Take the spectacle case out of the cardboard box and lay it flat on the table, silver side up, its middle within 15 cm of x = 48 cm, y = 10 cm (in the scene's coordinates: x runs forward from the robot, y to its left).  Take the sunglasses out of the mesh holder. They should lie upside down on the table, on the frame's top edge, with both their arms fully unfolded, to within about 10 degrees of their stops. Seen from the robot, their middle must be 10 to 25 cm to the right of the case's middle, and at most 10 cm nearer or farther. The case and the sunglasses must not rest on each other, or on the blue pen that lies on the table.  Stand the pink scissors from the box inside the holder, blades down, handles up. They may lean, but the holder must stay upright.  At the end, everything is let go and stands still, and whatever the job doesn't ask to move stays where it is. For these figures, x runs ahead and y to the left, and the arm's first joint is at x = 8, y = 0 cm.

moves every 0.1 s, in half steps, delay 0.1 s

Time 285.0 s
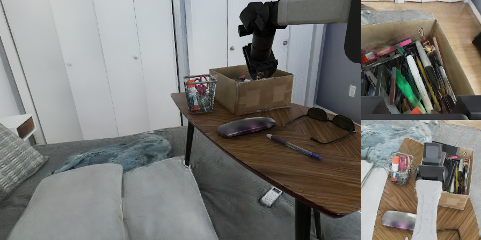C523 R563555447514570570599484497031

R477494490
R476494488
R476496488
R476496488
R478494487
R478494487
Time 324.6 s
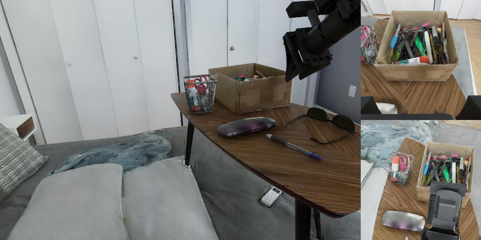C523 R575544409476563574595500531043

R528408391482500493519
R525396393485500494511
R520408407488500494514
R514424422492500496505
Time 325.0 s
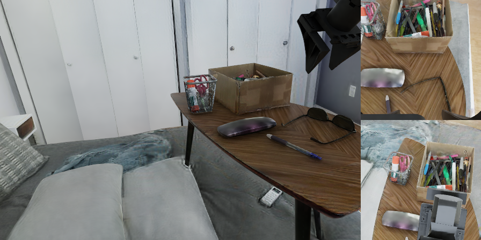C523 R580532389479577561595501532067

R512450443495502496507
R512466453495502496500
R509478468
R507484480
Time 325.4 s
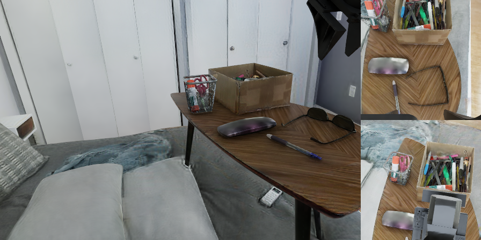C523 R581525381480580556595501532073

R505488484
R505488484
R505488484
R505488484
R505490486
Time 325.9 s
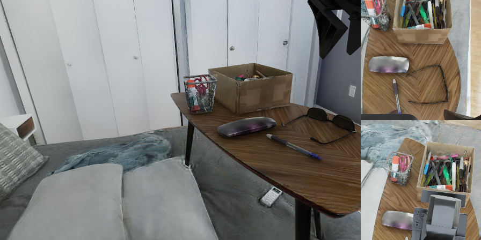C523 R581524380480581556595501533073

R506496491
R502504493
R502510496
R500510497
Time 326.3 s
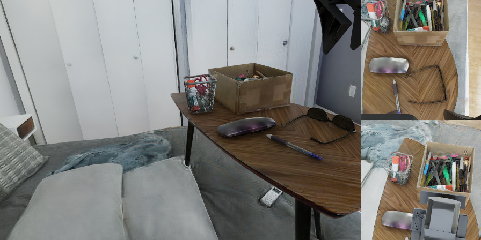C523 R582522379481579558595500532073

R500510497
R500510497
R500510497
R500510497
R500508497
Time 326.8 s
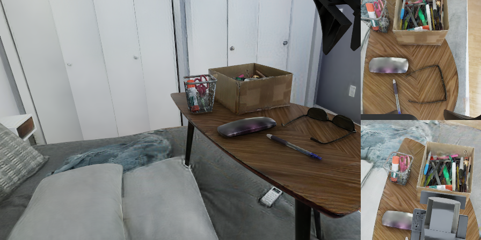C523 R582522379481579558595500531073

R499504498
hold
hold
hold
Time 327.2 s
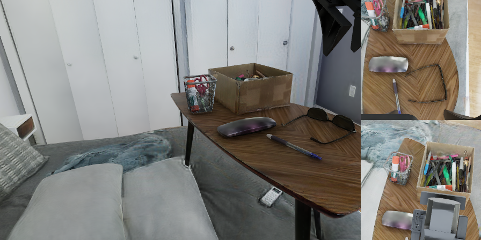C523 R582522379481580557595500531073

hold
hold
hold
hold
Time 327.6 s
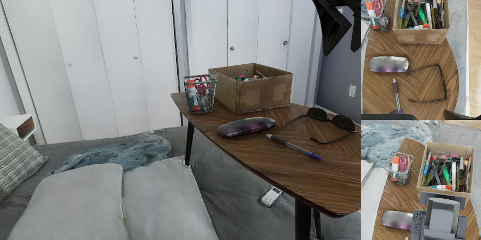C523 R582522379481580557595500532073

hold
hold
hold
hold
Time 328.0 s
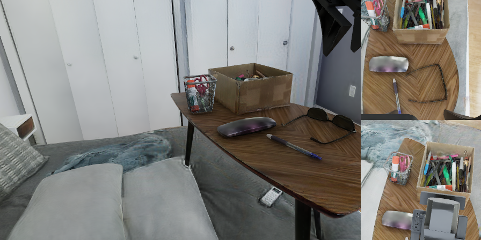C523 R582522379481580557595500532073

hold
hold
hold
hold
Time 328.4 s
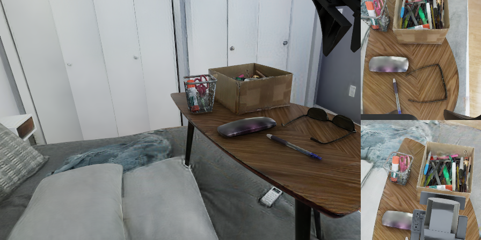C523 R582522379481580557595500532073

done
